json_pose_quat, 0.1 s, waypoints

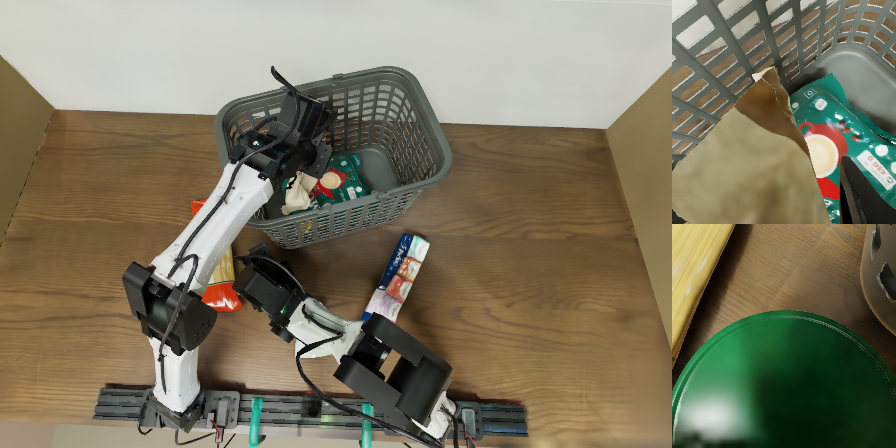R 284 120 43, 56 34 -76, 52 -85 0, 68. L 502 8 232, 59 -20 -78, -40 -91 -7, 35. Camera 70 -45 893, 38 1 -93, 4 -100 0
{"right": {"position": [0.284, 0.120, 0.043], "rotation": [0.093, -0.902, -0.255, -0.335], "gripper": 0.068}, "left": {"position": [0.502, 0.008, 0.232], "rotation": [0.036, 0.922, -0.203, 0.326], "gripper": 0.035}}

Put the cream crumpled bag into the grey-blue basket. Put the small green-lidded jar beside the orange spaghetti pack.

{"right": {"position": [0.285, 0.118, 0.042], "rotation": [0.084, -0.904, -0.252, -0.335], "gripper": 0.064}, "left": {"position": [0.504, 0.017, 0.209], "rotation": [0.027, 0.927, -0.199, 0.315], "gripper": 0.031}}
